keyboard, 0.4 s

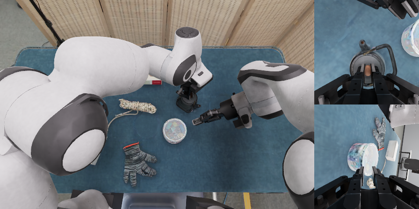R 169 756 208, -82 53 -22, -51 -85 -14, 17. L 144 771 333, 16 97 -20, -76 -1 -65, 10. Camera 858, 0 94 35, 100 0 0

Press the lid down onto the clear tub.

L> r1 x6
